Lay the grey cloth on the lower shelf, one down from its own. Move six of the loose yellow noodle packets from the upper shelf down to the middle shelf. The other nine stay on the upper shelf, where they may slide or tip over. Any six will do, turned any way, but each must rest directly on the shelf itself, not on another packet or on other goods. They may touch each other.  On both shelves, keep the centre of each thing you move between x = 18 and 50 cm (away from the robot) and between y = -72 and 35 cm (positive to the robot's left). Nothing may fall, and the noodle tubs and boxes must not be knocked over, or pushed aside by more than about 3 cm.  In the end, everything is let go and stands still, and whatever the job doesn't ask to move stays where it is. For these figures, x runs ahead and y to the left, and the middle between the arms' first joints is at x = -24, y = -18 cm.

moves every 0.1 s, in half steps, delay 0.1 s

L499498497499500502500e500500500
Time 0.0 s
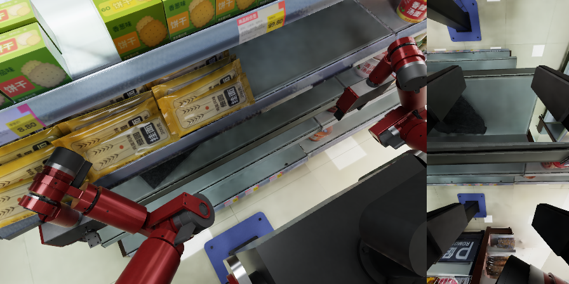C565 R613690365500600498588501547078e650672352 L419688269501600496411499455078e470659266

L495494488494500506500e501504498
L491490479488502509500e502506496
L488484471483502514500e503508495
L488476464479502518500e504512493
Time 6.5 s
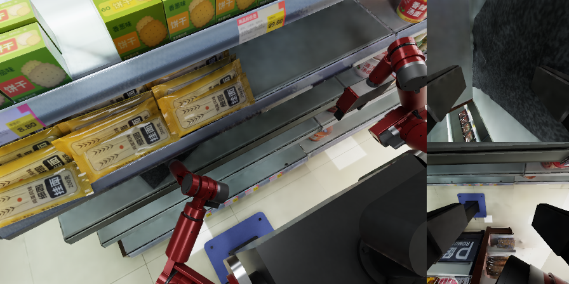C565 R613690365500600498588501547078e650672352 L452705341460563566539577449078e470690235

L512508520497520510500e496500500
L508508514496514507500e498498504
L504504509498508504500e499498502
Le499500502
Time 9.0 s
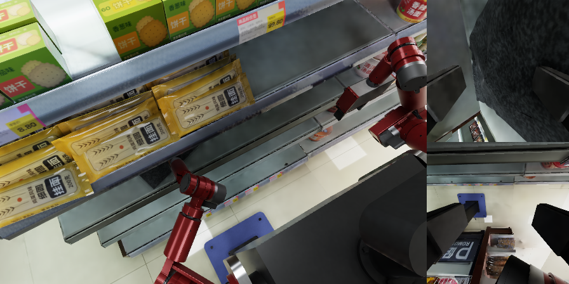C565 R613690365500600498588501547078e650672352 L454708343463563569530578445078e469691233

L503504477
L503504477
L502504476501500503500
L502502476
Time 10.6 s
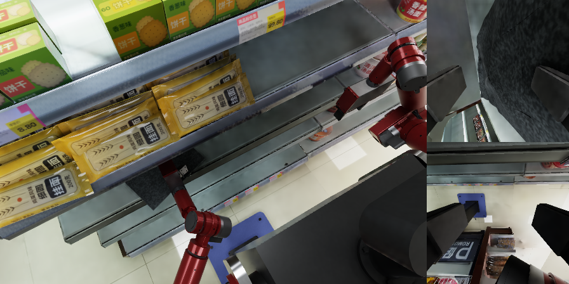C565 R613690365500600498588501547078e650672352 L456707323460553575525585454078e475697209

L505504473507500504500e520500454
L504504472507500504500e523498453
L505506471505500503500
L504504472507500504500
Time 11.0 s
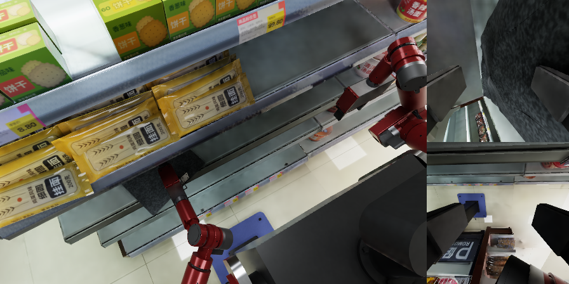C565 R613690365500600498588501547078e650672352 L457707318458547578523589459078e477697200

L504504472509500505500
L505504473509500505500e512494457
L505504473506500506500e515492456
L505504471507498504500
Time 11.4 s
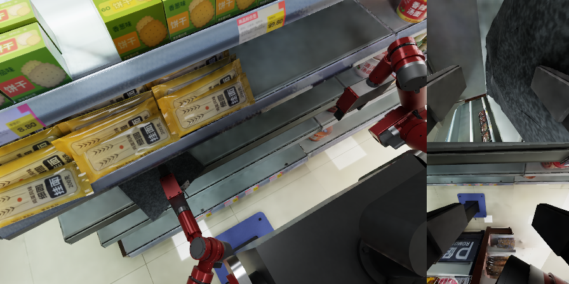C565 R613690365500600498588501547078e650672352 L458707313456539581519592466078e477696190

L520480459512500507500
L534460446514502508500
L544452435515500506493e527476426
L550448429516500509493e530468423
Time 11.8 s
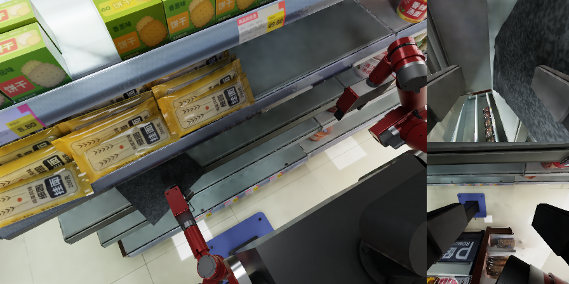C565 R613690365500600498588501547078e650672352 L464698302454527585514596477074e478693180

L530476457507500504500
L508500489
hold
hold
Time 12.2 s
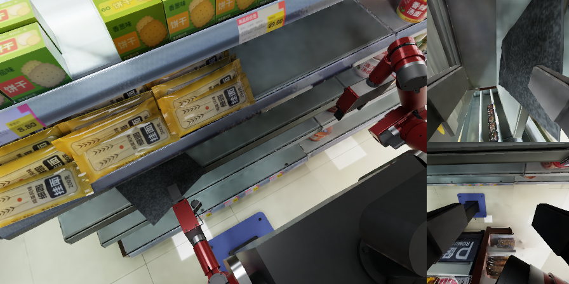C565 R613690365500600498588501547078e650672352 L467695297454523586512597480072e481690173

L504512497500500500487
L506524494500500500487
L506526494498500499495
L505526496e514490487
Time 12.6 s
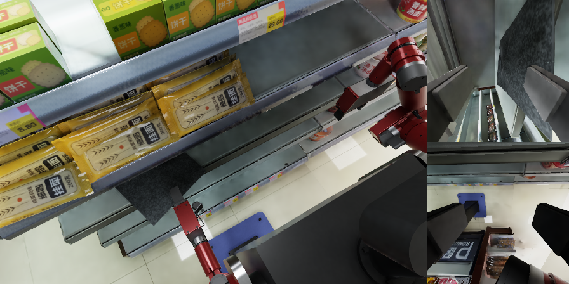C565 R613690365500600498588501547078e650672352 L468699296454524585512597480060e481690172

L506526494e517490486
L502524492497500501500
L502522496499502502491
L501526498500500500491
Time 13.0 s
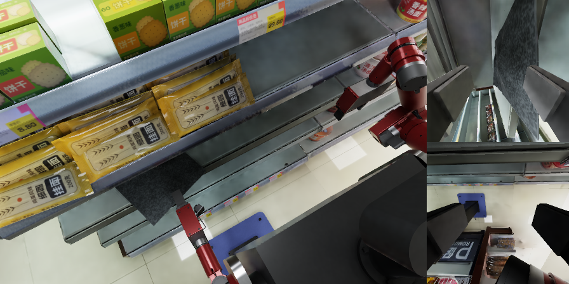C565 R613690365500600498588501547078e650672352 L469705295454524586512597479053e482689170

L501528498e503498499
L501526498e503498499
L500528500
L499528502
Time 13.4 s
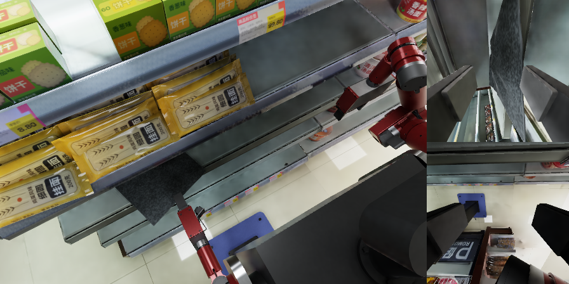C565 R613690365500600498588501547078e650672352 L469710295454524585512597479051e481689171

L499522502
L496520507
L492520514
L494512511
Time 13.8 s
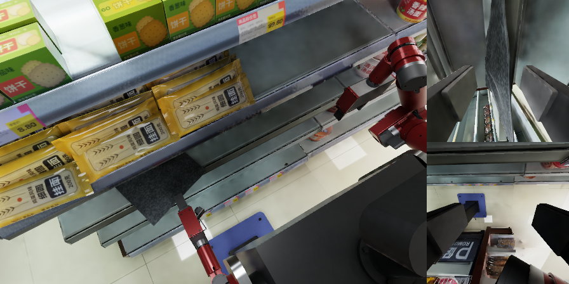C565 R613690365500600498588501547078e650672352 L468715296454524585512597479051e479691173

L492504514
L489504521
L487502525
L489500519
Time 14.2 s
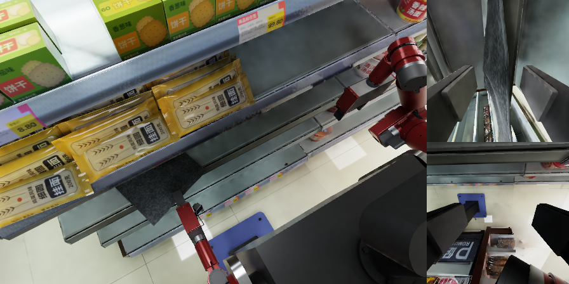C565 R613690365500600498588501547078e650672352 L467716300454524585512597479051e478692176

L489500519
L488500523
L487498525
L493492512500500500481
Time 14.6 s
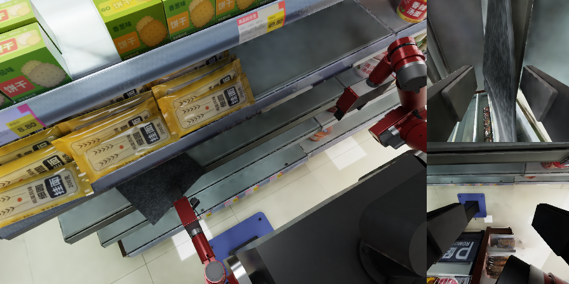C565 R613690365500600498588501547078e650672352 L464716305454524585512597479045e478693179

L500484500500500500481
L504484493500500500476
L504488493500500500480
L503486495500500500480
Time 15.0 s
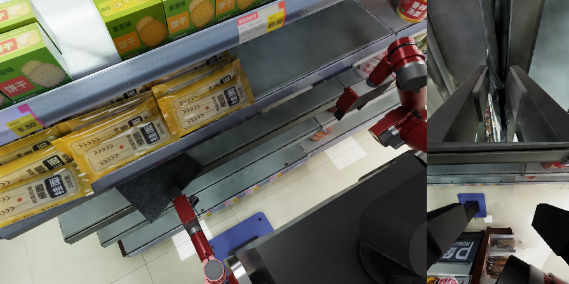C565 R613690365500600498588501547078e650672352 L464713304454524585512597479013e479693178

L503480495500500500484
L513460475514500508492
L524442456528500515492
L529442450530502516492
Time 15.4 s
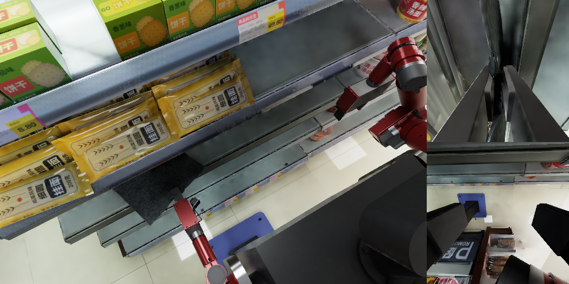C565 R613690365500600498588501547078e650672352 L467704299452512587506599490009e477692175

L529442450528502515492
L529442450528502515492
L528440452530502516492
L530440453529502518492e491496488
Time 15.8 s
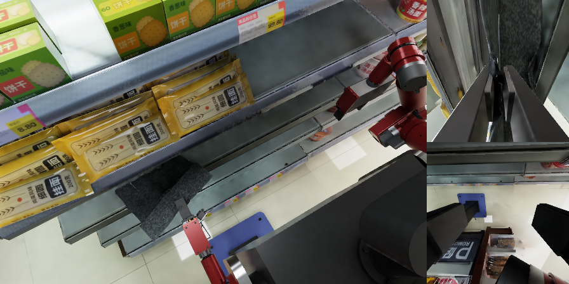C565 R613690365500600498588501547078e650672352 L473690287453485587494599514009e471691171

L528440452530500516492e493498492
L527442451530500516492
L528440452530502516492
L516468475516502509492
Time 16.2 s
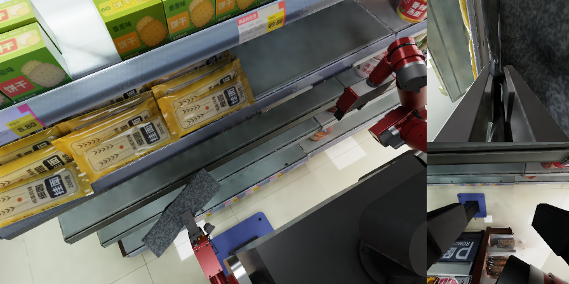C565 R613690365500600498588501547078e650672352 L479676276456459580481591536009e468691170

L504496497
hold
hold
hold
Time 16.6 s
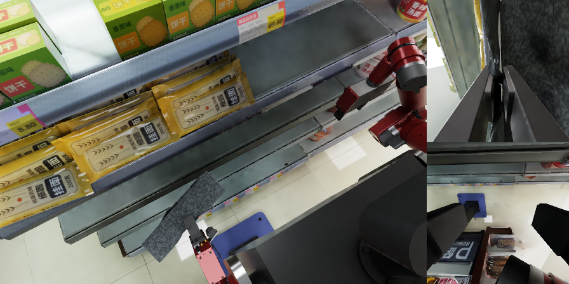C565 R613690365500600498588501547078e650672352 L479675276457458580480591537009e467691170

hold
L500520504496502498492e496502503
L499576515486510492492e481504506
L489644524472520485492e460504510
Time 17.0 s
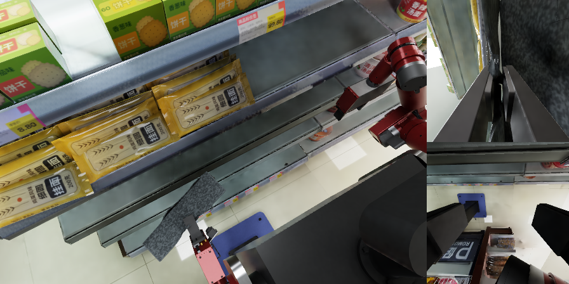C565 R613690365500600498588501547078e650672352 L479683277459463583485593534009e464692171

L468698521460520481492e442504514
L433730502452512479492e432504520
L395736479450502479492e427500522
L361718459454492484492e429496521
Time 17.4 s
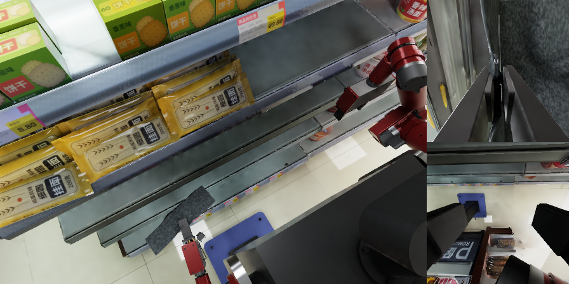C565 R613690365500600498588501547078e650672352 L465732278463502593505600500009e453692174

L345678446462484491492e438494518
L360624447471482495492e451492514
L412566466483488498492e468494508
L466520486e486498504
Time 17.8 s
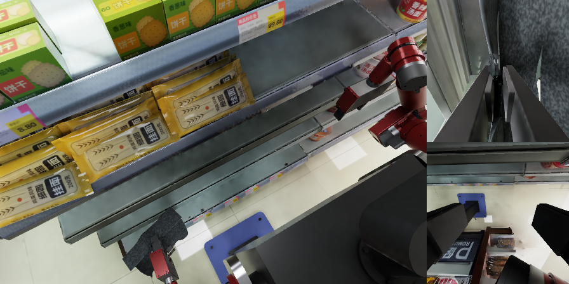C565 R613690365500600498588501547078e650672352 L438761268454524585512597479009e443691177

L494502499
hold
hold
hold
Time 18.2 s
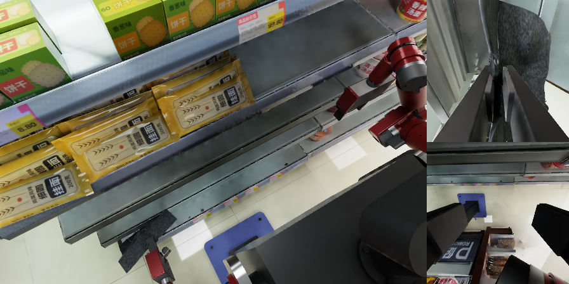C565 R613690365500600498588501547078e650672352 L437761267454525585512597478009e441691178

hold
hold
hold
L491504516e500504512
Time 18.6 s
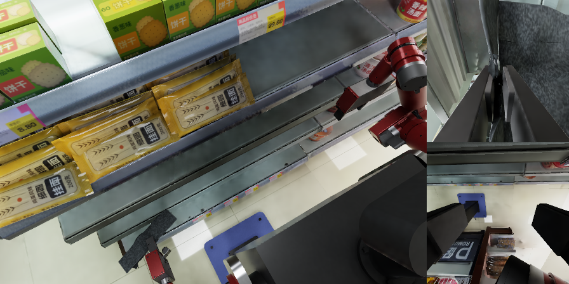C565 R613690365500600498588501547078e650672352 L436761268454525585512597478009e441692181

L468510562501502503492e496510541
L440514615502504505492e493516576
L414510654e488514605
L402500672497498501492e486506622
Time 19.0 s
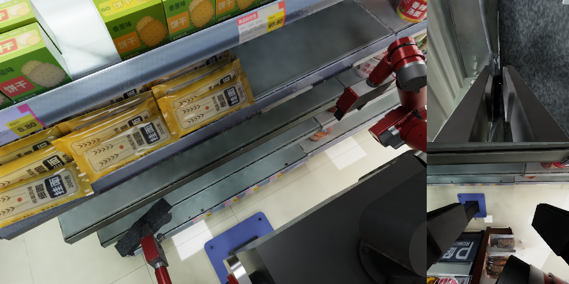C565 R613690365500600498588501547078e650672352 L423765293455526586510597476009e439693196

L403490670495498497492e485496624
L417480648497496494492e487486616
L440478615498494492492e491482595
L468482571e497486560
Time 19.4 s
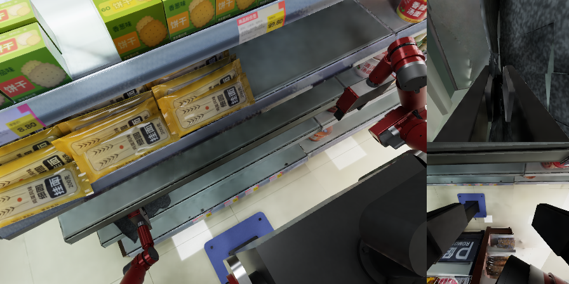C565 R613690365500600498588501547078e650672352 L408763321455531584515595473009e437692214

L486490529e499494522
L497498505
hold
hold
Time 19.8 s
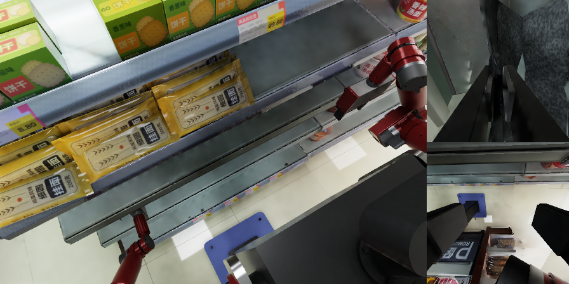C565 R613690365500600498588501547078e650672352 L407762323455531584515595473009e437691219

hold
hold
L497522501489500496492e497498505
L496570498467498485492e491490525
L502590496458500477492e490484540
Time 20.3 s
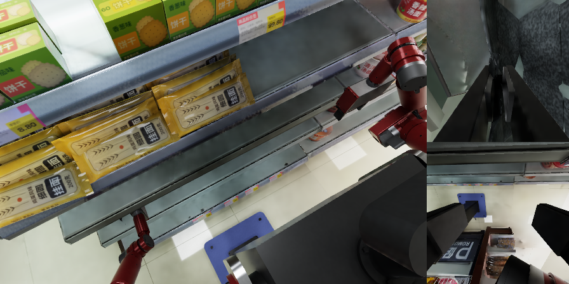C565 R613690365500600498588501547078e650672352 L406773322457548577523588458009e436690222

L507562499469502481492e491486534
L503520504490500493492e496494516
hold
hold
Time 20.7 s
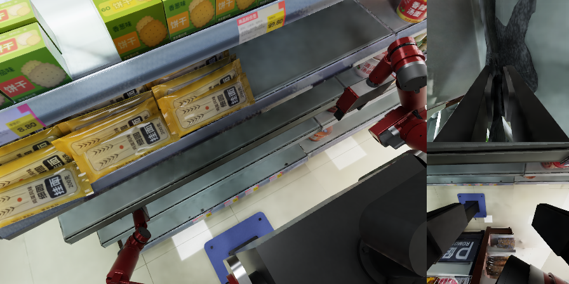C565 R613690365500600498588501547078e650672352 L407779322461557572528582450009e435688226

hold
hold
hold
hold
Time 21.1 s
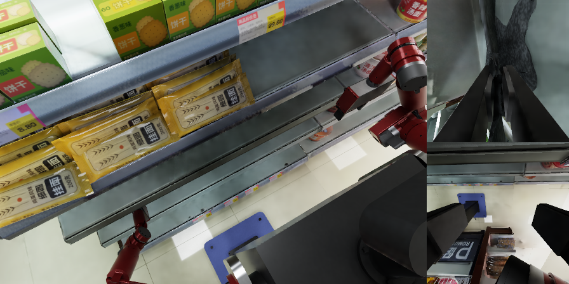C565 R613690365500600498588501547078e650672352 L407779322461557572528582450009e435688226

L500500500500500500522
L500500500500500500522
L500500500500500500511
hold
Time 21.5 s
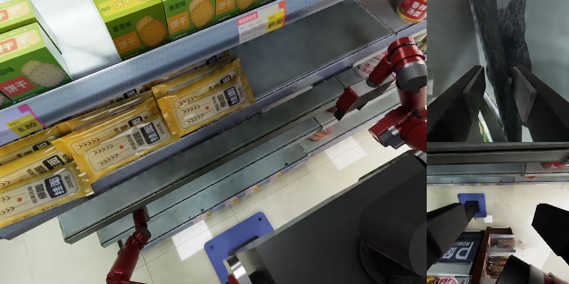C565 R613690365500600498588501547078e650672352 L407779322461557572528582450031e435688226

hold
hold
L512484477505500503510
L524466456512500507510
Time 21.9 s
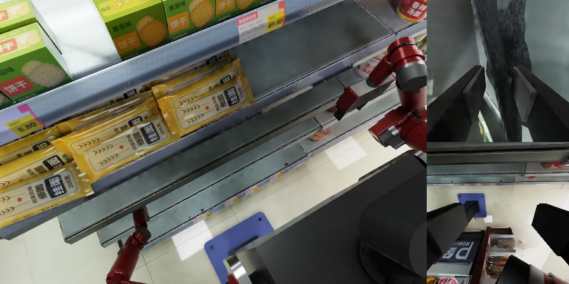C565 R613690365500600498588501547078e650672352 L408776321460555574526584452038e436689221

L528472440512500507518
L528470440512500507515
L529468443514500508518
L529470443513502509515
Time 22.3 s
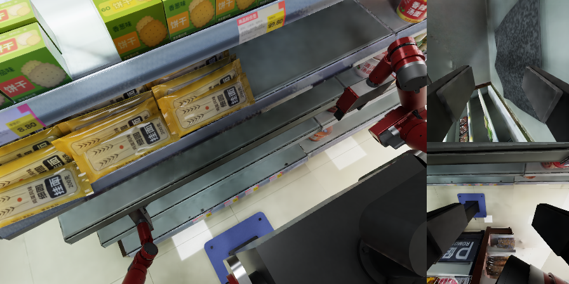C565 R613690365500600498588501547078e650672352 L414768310457543579521590462067e439693203

L528470445511502508512
L530468446512500507508
L537458431512500507500
L545450417512500507500
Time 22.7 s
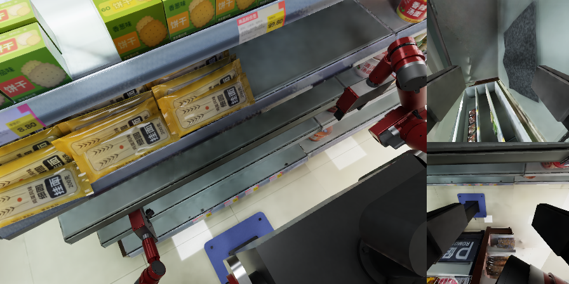C565 R613690365500600498588501547078e650672352 L420759298455532583515595472078e441693188

L549448410511500506500
L549448410511502506500
L549448410512502507500
L548448412511500506500
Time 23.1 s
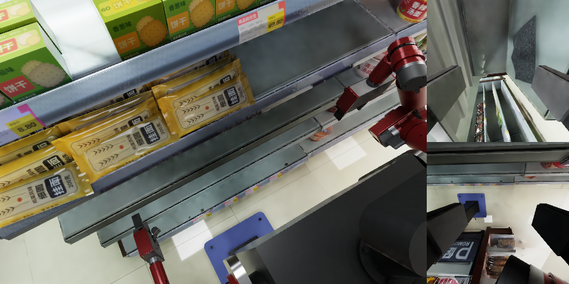C565 R613690365500600498588501547078e650672352 L432744277453519586509598483079e444689171

L528474449
L508498486
hold
hold
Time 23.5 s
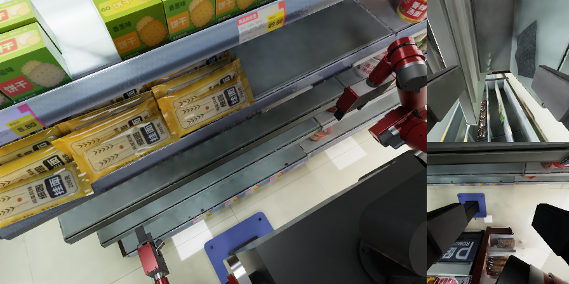C565 R613690365500600498588501547078e650672352 L434742273453518587509598484078e446687166

hold
L501468510511498501500e506502501
L503382529539490503500e523508503
L496290532570478501500e542512507
L488238505588470502500e554514509
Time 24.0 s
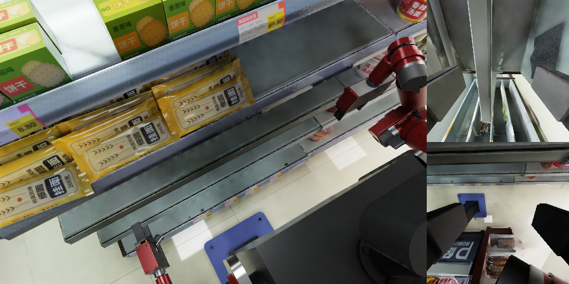C565 R613690365500600498588501547078e650672352 L434716278446491584507599515079e450688166

L481238460590468506500e556512510
L480286432577470505500e547510510
L487372445546480502500e530506507
L495456479516492500500e514502503
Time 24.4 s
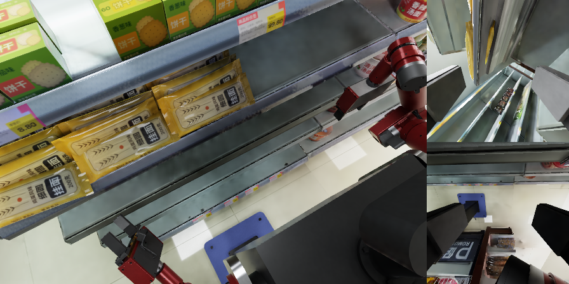C565 R613690365500600498588501547078e650672352 L430670267432449554494576565079e459690168

L499494497
hold
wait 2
L498484499510498499500e501506514
L489440496533490490500e510522549
